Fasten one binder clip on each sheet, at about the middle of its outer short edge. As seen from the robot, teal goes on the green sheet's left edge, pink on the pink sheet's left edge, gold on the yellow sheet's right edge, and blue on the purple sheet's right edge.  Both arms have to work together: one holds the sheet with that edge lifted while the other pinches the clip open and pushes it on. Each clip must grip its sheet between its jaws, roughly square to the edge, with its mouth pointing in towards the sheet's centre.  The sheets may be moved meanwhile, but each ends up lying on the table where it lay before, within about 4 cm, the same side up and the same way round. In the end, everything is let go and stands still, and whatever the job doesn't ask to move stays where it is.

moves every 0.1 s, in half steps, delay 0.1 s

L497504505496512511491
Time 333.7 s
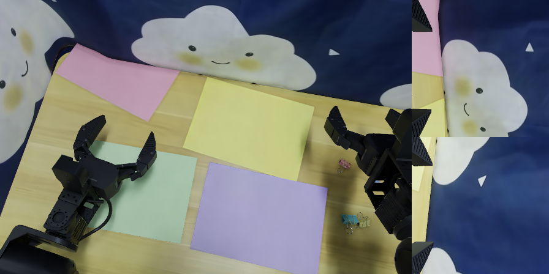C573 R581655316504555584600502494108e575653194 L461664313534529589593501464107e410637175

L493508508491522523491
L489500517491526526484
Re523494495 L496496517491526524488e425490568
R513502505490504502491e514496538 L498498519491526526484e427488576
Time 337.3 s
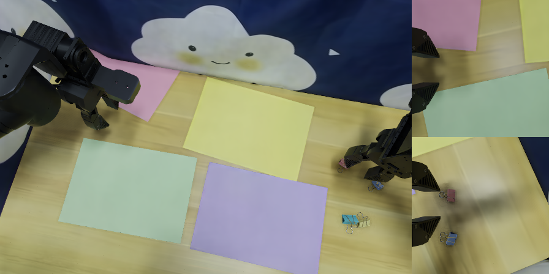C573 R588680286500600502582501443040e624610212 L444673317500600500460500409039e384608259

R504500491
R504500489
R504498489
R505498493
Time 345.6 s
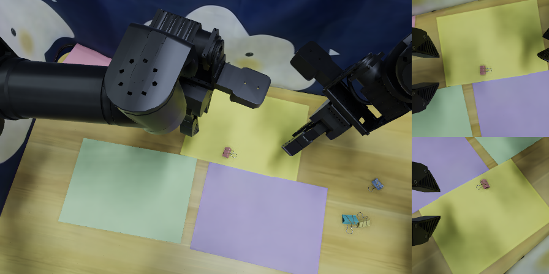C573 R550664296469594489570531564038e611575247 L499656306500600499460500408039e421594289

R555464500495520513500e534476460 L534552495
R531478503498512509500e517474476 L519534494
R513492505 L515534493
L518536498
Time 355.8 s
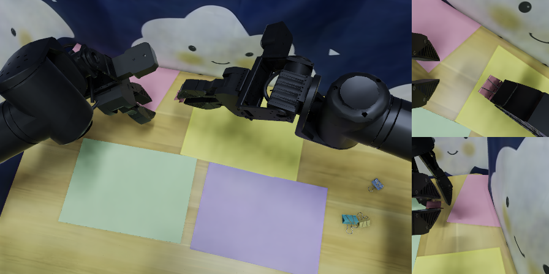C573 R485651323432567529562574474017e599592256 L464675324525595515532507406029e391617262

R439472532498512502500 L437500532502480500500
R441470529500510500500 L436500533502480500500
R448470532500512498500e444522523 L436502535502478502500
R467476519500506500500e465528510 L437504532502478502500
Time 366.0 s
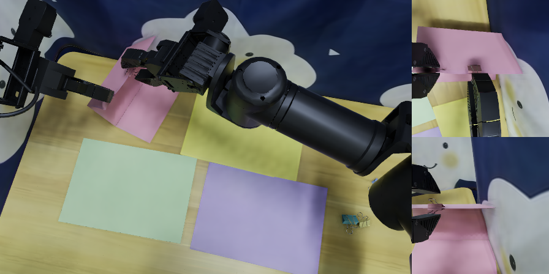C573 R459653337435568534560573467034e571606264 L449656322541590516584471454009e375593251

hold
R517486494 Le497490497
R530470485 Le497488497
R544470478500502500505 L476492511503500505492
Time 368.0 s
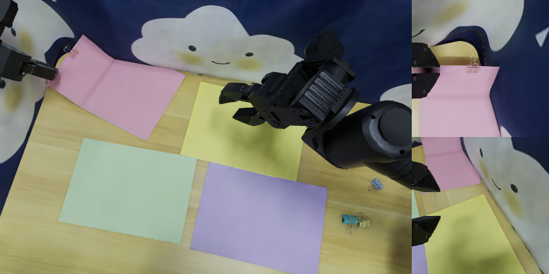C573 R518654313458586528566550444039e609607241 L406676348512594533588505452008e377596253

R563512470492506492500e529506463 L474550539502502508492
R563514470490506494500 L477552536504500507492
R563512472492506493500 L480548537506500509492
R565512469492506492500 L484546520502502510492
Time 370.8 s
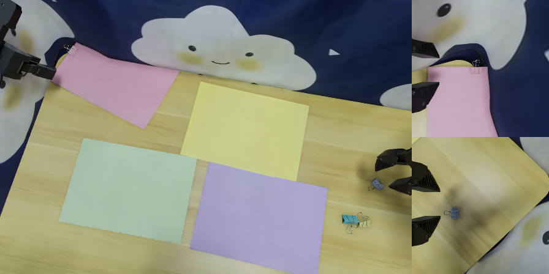C573 R600673281498600503557504418039e631591202 L400678351504593537587515452038e377596253

R514512489496504499500
R512510491
R509510494
R508510492498502500500
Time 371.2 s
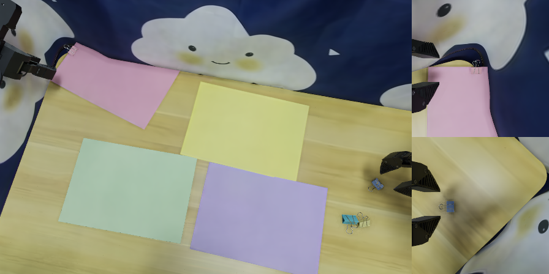C573 R603675280499600501555502417039e631590202 L400678351504593537587515452038e377596253

R510508492
R509508494
R505506495
R499504496
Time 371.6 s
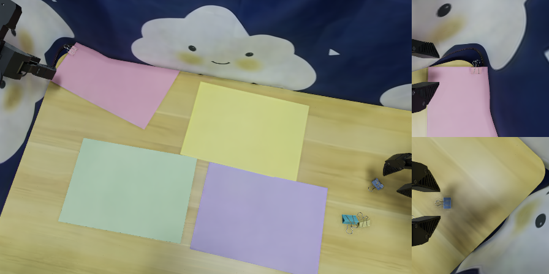C573 R605676279500600501555501416039e631590201 L400678351504593537587515452038e377596253

R498502498
R496502499
R496502499
R496502499
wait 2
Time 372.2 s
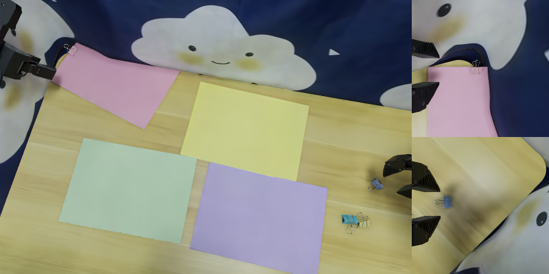C573 R605676278500600500555501416039e631590201 L400678351504593537587515452038e377596253

hold
hold
R506520509498498498500 L524500487497496495500
R512540518 L547498471495492489500
R509558514500496500500 L558498467495492487500
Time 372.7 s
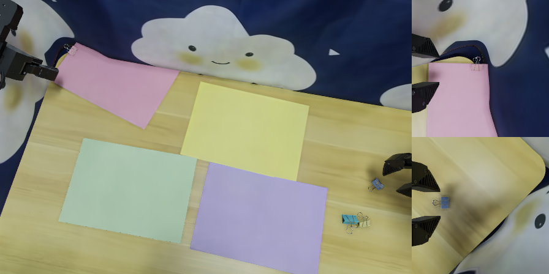C573 R606679281500600500555500417039e631592203 L405678349507593536589510455038e377596252

R506564507 L556498465495492487500
R502558498 L557498463495492487500
R499548496 L557498463495492487500
R499534496 L559498462493492487500
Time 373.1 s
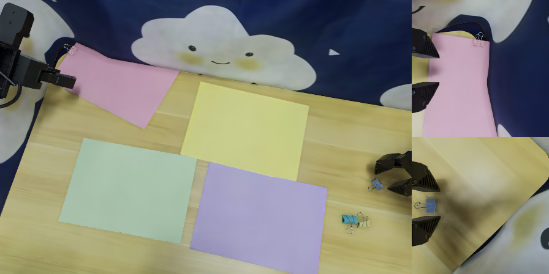C573 R607690282500600501556501417039e630596206 L418677341515593533592499461038e375595250

R499526496 L557498463493490487500
R498514498498498500475 L558498465495490487500
R499506496498498500475 L557500463495492487500
R500502498500500500481 L558500458495492487500
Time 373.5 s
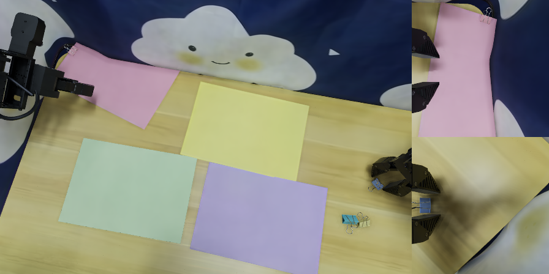C573 R607693282500600500557500418022e629597207 L431675334523592531594487469038e374593248

R500502498500500500492 L558502456493492487500
R500502498500500500493 L558502456493492487500
R499502496500498500493 L560502458493492487500
R491474498498500500493 L560502456493492487500
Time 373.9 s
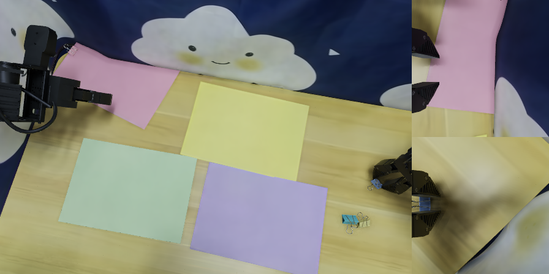C573 R607693281499600499557500418021e630597206 L444675326530591529594476476038e373591245

R481446498 L560502454493492487500
R461438511501502504490 L556502457493492487500
R447448512499504506490 L558502456493494487500
R461470509 L536502469496496493500
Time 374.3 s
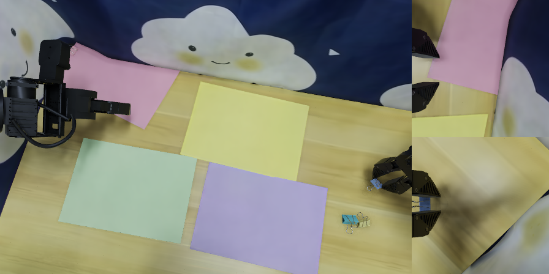C573 R601684281497600497555499416021e630596207 L454674320536589528593467483038e372591244

R451480511501502504490 L538502469494496493500
R440484507499504506490 L550500465494492489500
R422486507498502509490 L564500455493492485500
R426490508497504507490 L563502451493492485500
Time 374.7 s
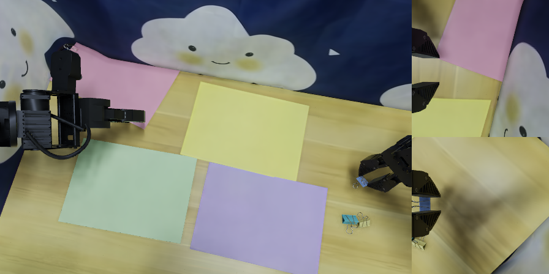C573 R590681281494600496552500415021e628598210 L463673314542587527591460489038e372591244

R422494509498504509490 L561500454493492485500
R424496507498502509490 L563500453493492485500
R426498506496502509490 L563500453493492487500
R423500505496504509490 L563502451493492487500
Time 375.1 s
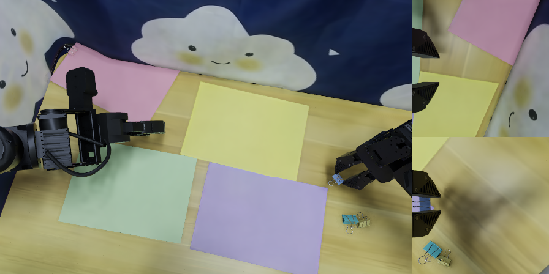C573 R575681283488599494549500413021e625603216 L475673307548583528587451497038e373594244

R425502504495504507490 L563500453493492485500
R424504500495502507490 L563500453493494485500
R425504502497502507490 L562500456493494485500e513560493
R425504502497504507490 L562500456493492485500e516568488
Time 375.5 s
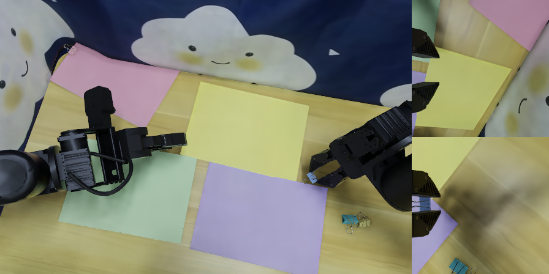C573 R561682284483598492546500411021e621608223 L488672298555579527581442504038e375602244

R425504502496504509490 L561498460493490485500
R425504502496502509490 L564498457493492485500
R427502502495504507490 L564500455493492485500
R427500502495504507490 L564500455493492485500
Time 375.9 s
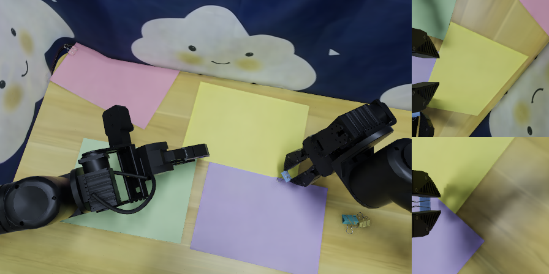C573 R546682284477597489543500410021e615613229 L500671292561574529574434512038e379616242

R429496503495504507490 L564502457493492485500
R435494502497504507490 L563502460491492486500
R460496503e483500524 L539504471494494491500
R486498501e497490513 L534504476496496493500e526540478
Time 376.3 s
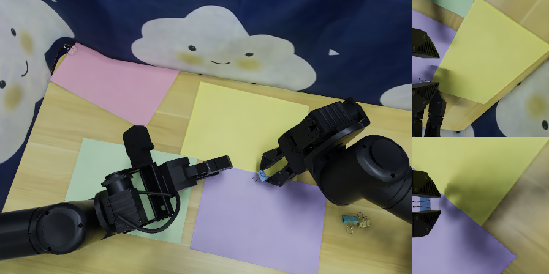C573 R534682284473595488541500409021e610616234 L512671285566569530567428519038e387630238

R499496504 L536504478496494491500
R501498504 L536506478494494491500
L523506483495498495500
L520506489497498497500
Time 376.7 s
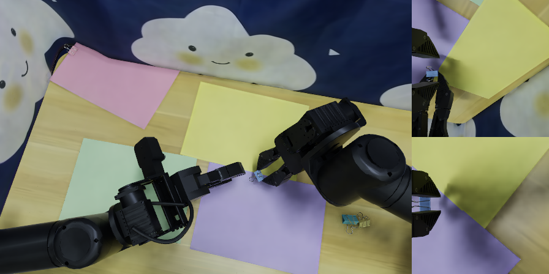C573 R534682284473595488541500409021e609615235 L518672282568566531562425522038e392636235

L519508494497496497500
L518510490497498497500
L515508493497498497500
L515506493
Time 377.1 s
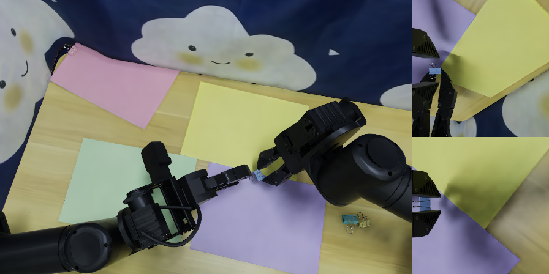C573 R534682285473595488541500409021e609615235 L522673281569565531560424524038e395640234

L515506495497498497500
L513506495
L509504494
L505502495
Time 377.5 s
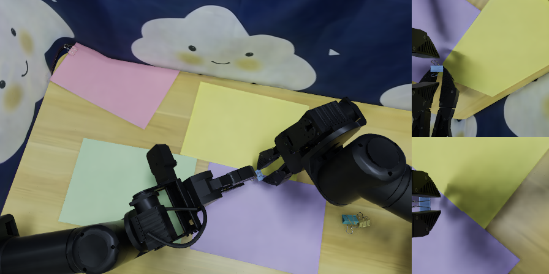C573 R534682285473595488541500409021e609615235 L524673281570564531559423525038e397641233

Re501492506
Re501492506
hold
hold
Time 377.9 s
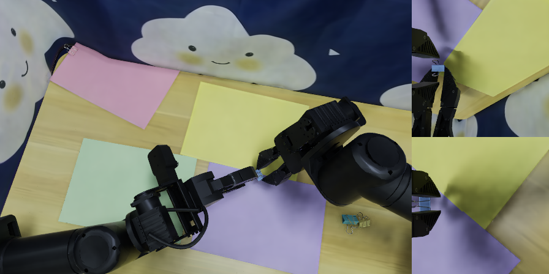C573 R534682285473595488541501409021e610614236 L524673281570564531559423526038e398642233

hold
R502500498498500500509 L510514500
L521524502
L526526505
L525520511
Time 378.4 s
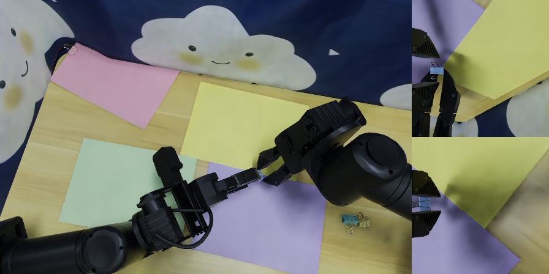C573 R534682284473595488541500409022e610614236 L527678281570564531559424526038e400644233

L517512511
L510506506
L505500503502500498487
L502498502502500498487
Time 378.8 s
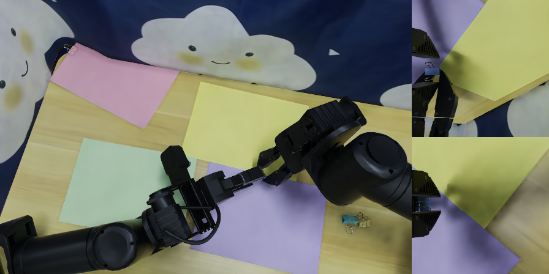C573 R534681284472595488541500409022e610614236 L530679282570564531558423526036e403646233

L500500500500500500485
L500500500500500500491
L500500500500500500488
L500498502500500500489
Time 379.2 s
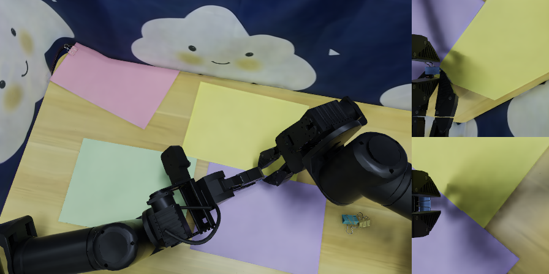C573 R534682284473595488541500409022e610614236 L530679282570564531558423526022e403646233

R496498499 L500500502500500500491
R496498501 L500500500500500500494
R496498501500500500518
R496498501500500500518
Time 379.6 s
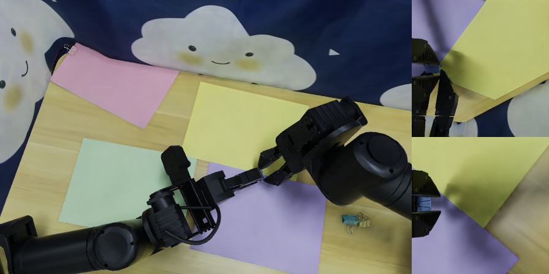C573 R534682284473595487541500409025e610614236 L530679282570564531558423526017e403646233

R500498500502500500514
R502500500500500500506
R521492510 L487488495
R536484517 L473474488
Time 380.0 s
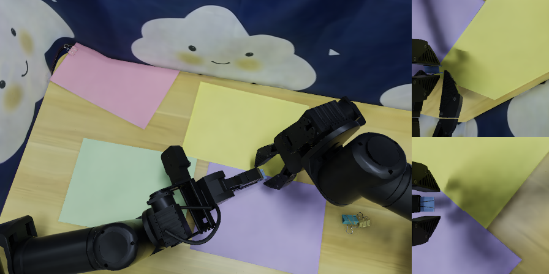C573 R534681284472595487542499409039e611613235 L529679282570564531559423526016e401644233

R551476507503496497489 L462462484500504498500
R555474490505490497489 L458458478500508498500
R550480466505480495492 L453454482502520498500
R545486453507474494500 L454450477501530496500
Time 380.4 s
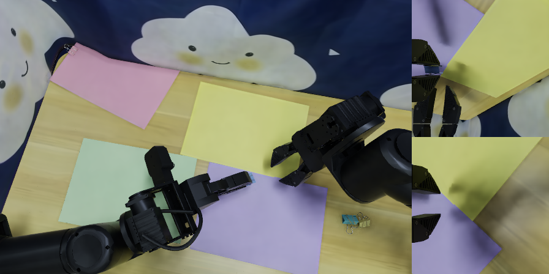C573 R544676282475596487549501413030e616609230 L521672276573564524559423523016e390634235

R537492445508472492500 L449444491505532495500
R536496441508472492500 L450444488505534495500
R530500434507470494500 L447446491505532497500
R531502436507470492500 L449446493505532497500
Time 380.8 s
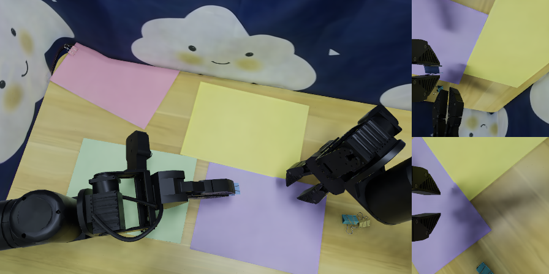C573 R552675270483598489568504427030e624603220 L509660271580560503560420505016e376609241

R529504434507470492500 L447450493505534497500
R526504433507470494500 L448450495503534497500
R526504433507472494500 L450454495503530497500
R524506433507472492500 L456456495505526495500
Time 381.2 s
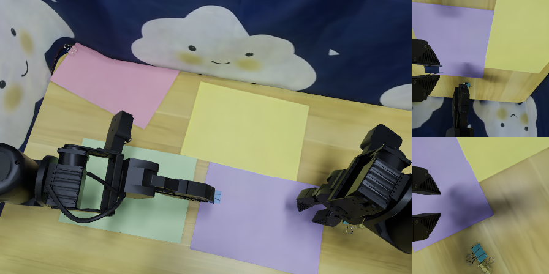C573 R557675259489599492581504441030e628599212 L500651268580558486557418491016e372594243

R522508434507470492500 L474476502503514497500
R520508434505470495500 L493492508
R513506456503484497500
R512508462503486497500
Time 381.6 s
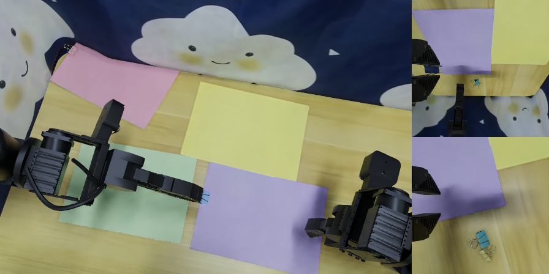C573 R561676247495600496591503459030e631594202 L497648268580557481556418487016e372590243

R512510461503482495500
R511510459501484496500
R506506470502490498500
R505508476502492498500
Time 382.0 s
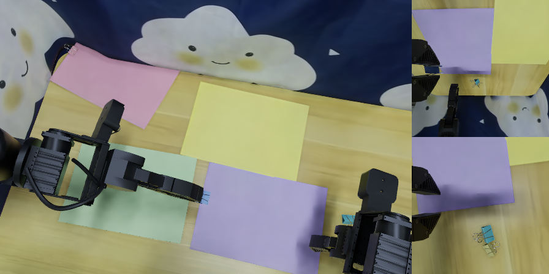C573 R563678242498600498594501467030e631591198 L497648268580557481555418487016e372590243

R504512479502490500500
R502512481500490500500
R504510483500492498500
R503510485502494498500
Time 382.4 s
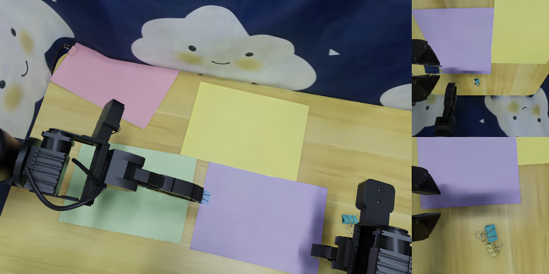C573 R564679239499600499596500473030e632590196 L497648268580557481555418487016e372590243

R502510483502494500500
R502508481500492500500
R501506487
R499502494
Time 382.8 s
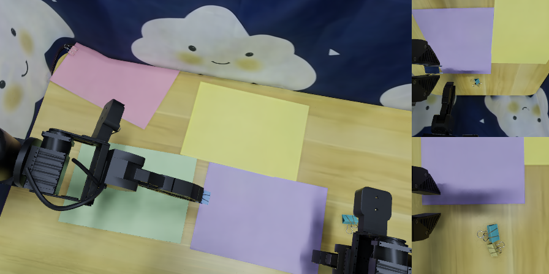C573 R565681237500600500597500477030e632590195 L497648268580557481555418487016e372590243

hold
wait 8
R498524500
R494548501
R495552497
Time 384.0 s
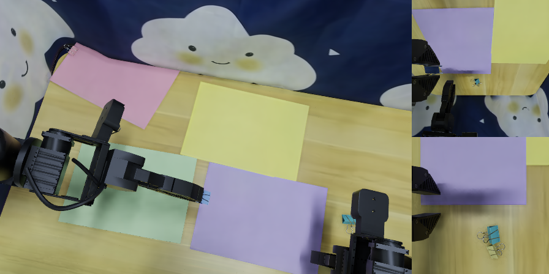C573 R564685237500600500598500478030e632592195 L497648268580557481555418487016e372590243

R497544497
R500532498
R498524500
R498512500500500500471
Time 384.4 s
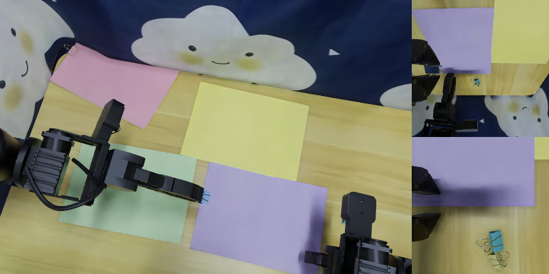C573 R564692236500600500598500478030e631595197 L497648268580557481555418487016e372590243

R500504502500500500471
R500502502500500500480
R500502502500502500493
R500502502500502500493
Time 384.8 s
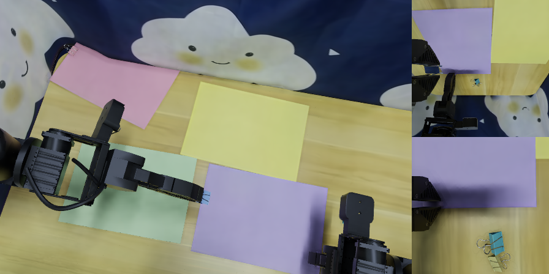C573 R564693236500600500597500478009e631596197 L497648268580557481555418487016e372590243

R500500502500500500493
R496470501501500504493
R492440502502500508493
R498454509
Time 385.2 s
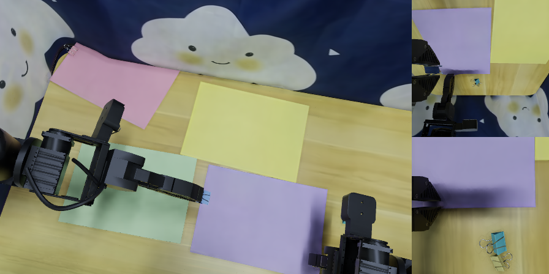C573 R563687236497600499597503478009e631593196 L497648268580557481555418487016e372590243

R490454512505500503493
R479440509503502505493
R478428513506502507493
R488450511
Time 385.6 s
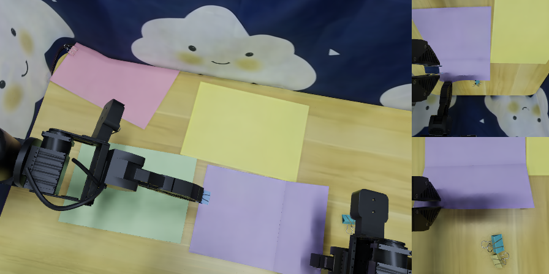C573 R559677236492600500597507477009e632589195 L497648268580557481555418487016e372590243

R481454515503500503492
R464448514501500506492
R453440519506498507493
R468458513505498505493
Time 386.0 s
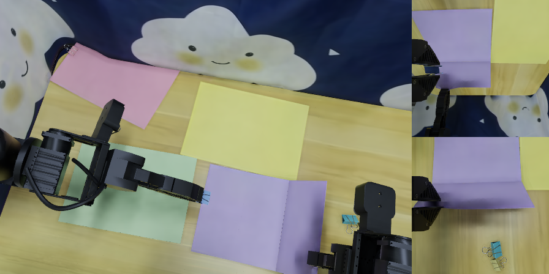C573 R553667238489599501597511477009e632589197 L497648268580557481555418487016e372590243

R464462514505498505492
R452458515503500505492
R460466513503498505493
R456470514503498505492
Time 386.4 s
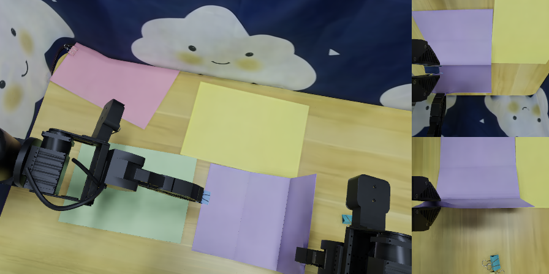C573 R545660240485599503596515478009e630592205 L497648268580557481555418487016e372590243

R446468516503500505492
R432468515504498507493 L508502498500500502500
R430474515504498507492 L516506497501500504500
R426484516502498510492 L525504494501500504500
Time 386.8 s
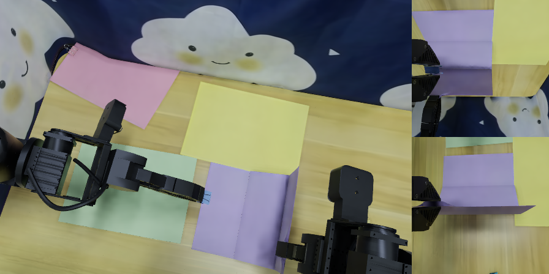C573 R531655244480598504595520477009e625600219 L499649268579559482557419486016e373594244

R428492516502498510492 L528506496501500504500
R459498509 L518502496
R464502506501500504492e481488543 L513504495498500502500
R461506511501500504492e478482548 L514506497
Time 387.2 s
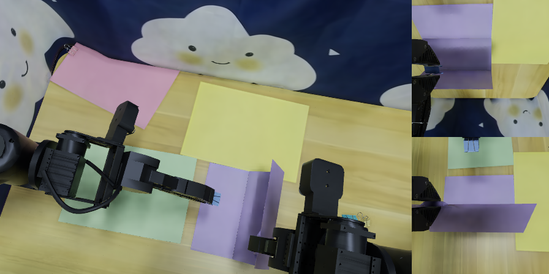C573 R521654246476597505594525477009e618605230 L503650267577561482559421486016e374601245

R462504513503498503492 L517504494500502502500
R475502510 L509504496
R479506507501500504492 L507502496
R481508506e491478524 L506502499
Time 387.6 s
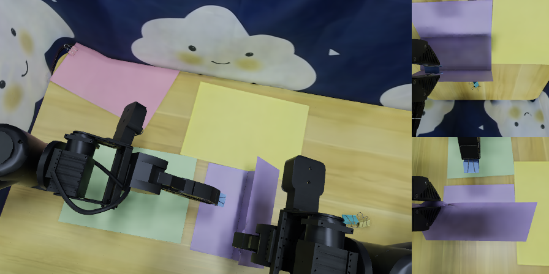C573 R516655248473596506594527478009e615603236 L505650267577562482560421486016e376604246

R482510504e491470526 L505502497
R489506506502500500492 L503504497498500502500
R489506505 L503504497
R489506505 L506502499
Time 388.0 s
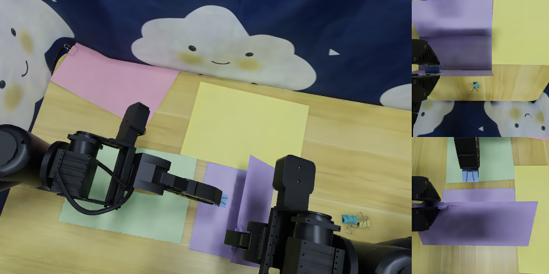C573 R513657248472596506593528478009e614601240 L506650266576562482561422486016e376606246

R486506503500500502492e494480518 L504502499
R488506503e496474517 L502504500
L502504500
hold
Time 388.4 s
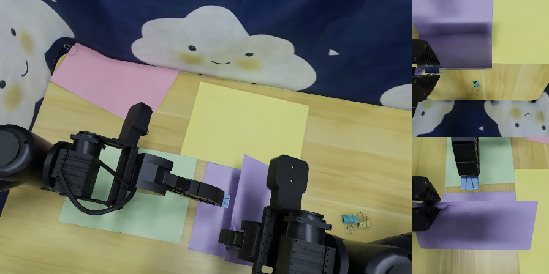C573 R511658249471596506593529478009e612599242 L507650266576562482560422486016e377607247

hold
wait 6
L503506497
L509512496
L515516493
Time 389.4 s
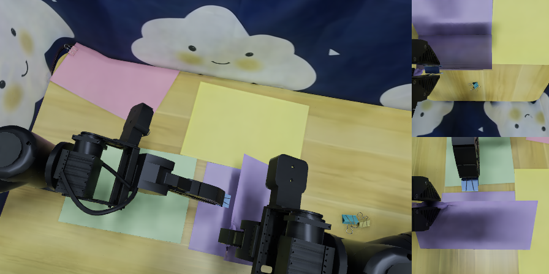C573 R511658249471596506593529478009e612597243 L508652266576562482561422485016e378609247

Re501478506 L517516492
Re502474508 L517514492
L515512495
L513510495
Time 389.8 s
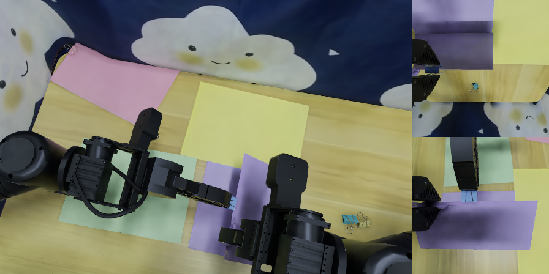C573 R511658249472596506593529478009e612595243 L511655265576562482561422486016e380614248

L511508495
Re501478506 L505504497500500500519
Re501474506 L502502500500500502519
L500500500500500500515
